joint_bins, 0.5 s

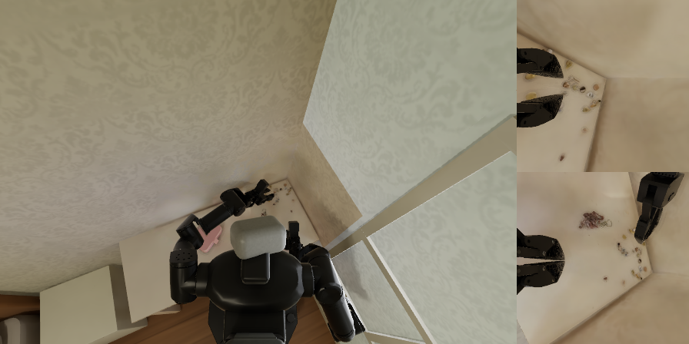R joints 33 -23 7 -147 -45 60 -39, 289 -179 81, 61 4 -79, 6 -100 0, 0. L joints -41 16 -60 -78 40 38 1, 534 -99 50, 49 -58 -65, -76 -65 1, 26. Camera -84 9 1430, 48 -2 -88, 0 -100 2

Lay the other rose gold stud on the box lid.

128 128 128 128 128 128 128 0 126 127 126 132 126 125 125 75
